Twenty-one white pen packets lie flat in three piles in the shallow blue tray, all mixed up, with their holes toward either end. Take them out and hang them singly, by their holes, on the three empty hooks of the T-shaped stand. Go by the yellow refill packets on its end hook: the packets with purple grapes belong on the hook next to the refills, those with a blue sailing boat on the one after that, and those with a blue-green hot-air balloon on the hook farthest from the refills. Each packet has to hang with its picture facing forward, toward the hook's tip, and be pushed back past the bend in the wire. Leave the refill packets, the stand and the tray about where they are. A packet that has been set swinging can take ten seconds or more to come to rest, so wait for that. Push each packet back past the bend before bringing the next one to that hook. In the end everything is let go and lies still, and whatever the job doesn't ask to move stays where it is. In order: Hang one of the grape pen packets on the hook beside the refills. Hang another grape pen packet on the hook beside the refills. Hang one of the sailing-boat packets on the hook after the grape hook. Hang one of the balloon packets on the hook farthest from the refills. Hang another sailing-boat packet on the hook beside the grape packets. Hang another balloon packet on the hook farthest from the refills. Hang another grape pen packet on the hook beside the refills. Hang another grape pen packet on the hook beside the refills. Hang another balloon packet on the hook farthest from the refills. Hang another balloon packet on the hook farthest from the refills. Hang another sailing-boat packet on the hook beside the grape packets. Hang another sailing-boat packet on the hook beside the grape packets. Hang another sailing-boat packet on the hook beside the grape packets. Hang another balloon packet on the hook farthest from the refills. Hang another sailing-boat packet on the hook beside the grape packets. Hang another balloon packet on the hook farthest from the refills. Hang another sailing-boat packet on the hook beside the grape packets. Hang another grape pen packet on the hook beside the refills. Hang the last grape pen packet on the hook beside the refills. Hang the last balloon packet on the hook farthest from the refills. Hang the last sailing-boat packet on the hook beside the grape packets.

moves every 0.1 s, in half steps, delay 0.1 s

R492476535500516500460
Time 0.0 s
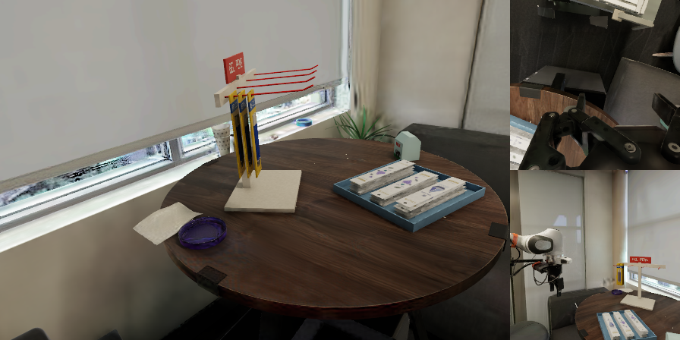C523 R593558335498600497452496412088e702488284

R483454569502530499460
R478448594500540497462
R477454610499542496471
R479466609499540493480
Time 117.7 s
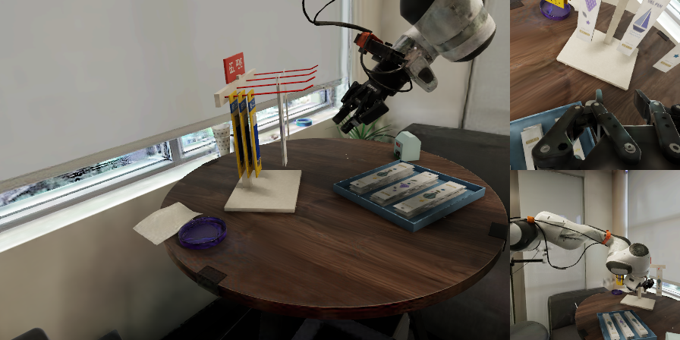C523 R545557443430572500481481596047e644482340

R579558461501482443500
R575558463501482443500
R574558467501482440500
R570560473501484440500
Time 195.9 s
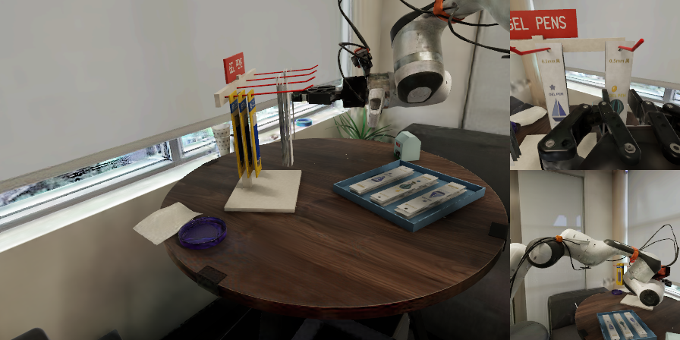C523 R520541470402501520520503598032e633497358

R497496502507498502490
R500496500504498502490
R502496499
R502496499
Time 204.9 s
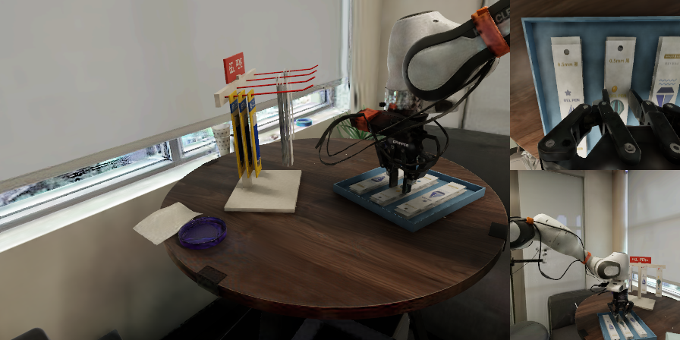C523 R573588420500600500451500587032e645479333

R499468498497500500468
R499438498
R495412509497508515490
R492398516494516531490
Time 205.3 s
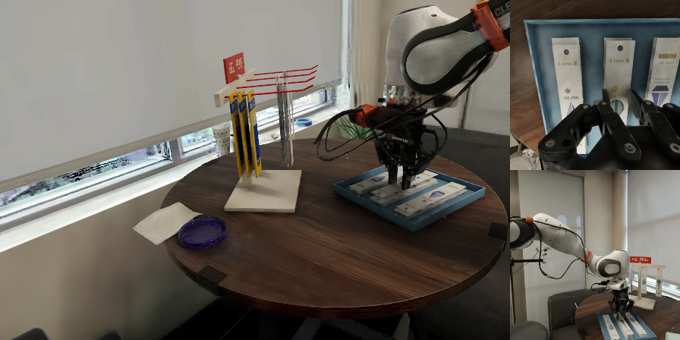C523 R572584421499600499452500588032e646479333

R495398529492520542490
R498402540490522546490
R493412549492522547490
R485420555492522547490
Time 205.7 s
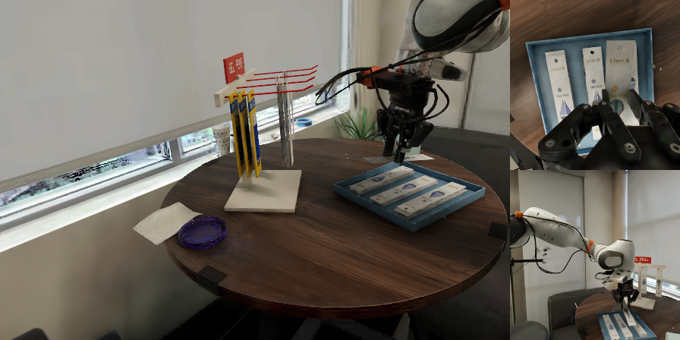C523 R570570427478598497463494593032e650478332

R476426560493522549490
R471430566493522549490
R467436574494524548490
R465440581496524547490
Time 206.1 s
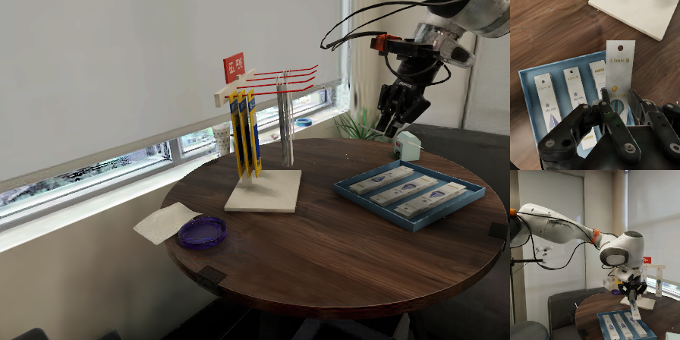C523 R567558435453588496476492597032e652478333

R461446587496524547490
R458450589496526547490
R457454590494526548490
R454456590494526548490
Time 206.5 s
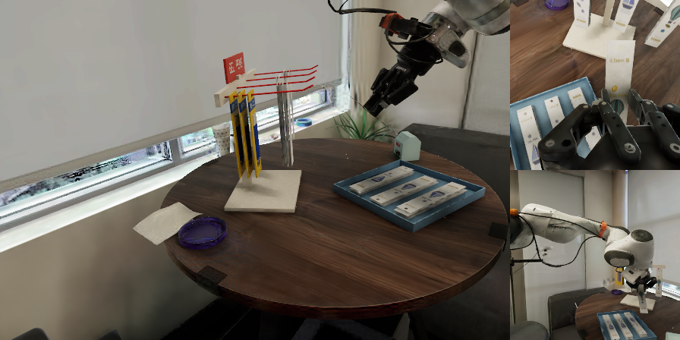C523 R561548446431573500491491599032e651479336

R453460586495526545490
R454468577495524539490
R460476565496520531490
R461484551497518528490
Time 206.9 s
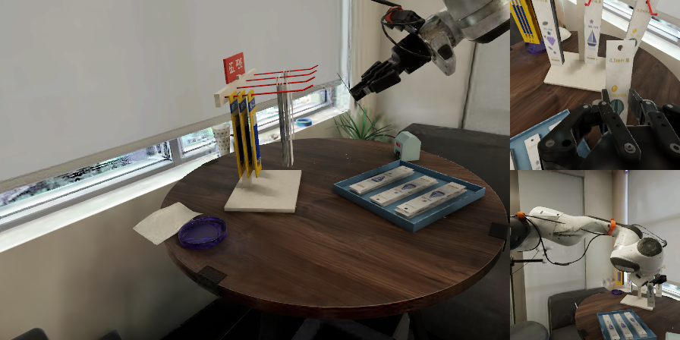C523 R554540457416554507505495600032e648481341

R464488541497516525490
R469494535497514522490
R475498530496514518490
R483500524497512512490
